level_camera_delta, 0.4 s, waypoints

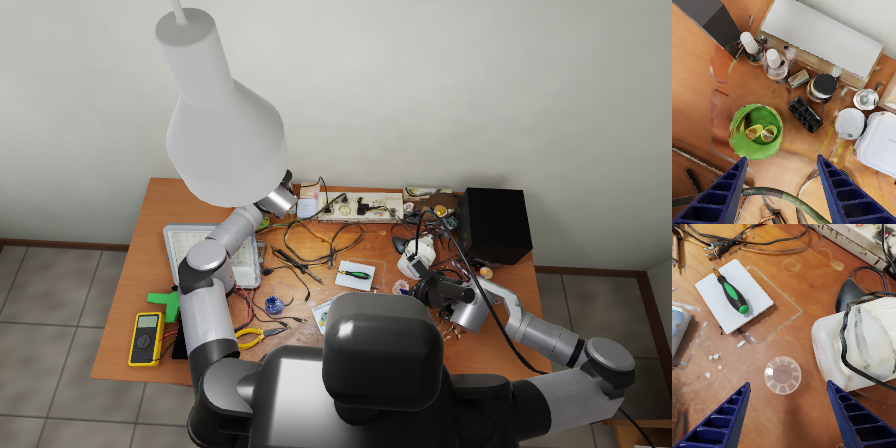R 219 1139 365, -40 79 48, 76 -1 65, 66. L -218 1144 604, -21 91 35, 90 4 44, 60. Camera 1246, 0 90 44, 100 0 0

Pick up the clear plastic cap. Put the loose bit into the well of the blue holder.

R515535469515502513501 L593497372505455507453
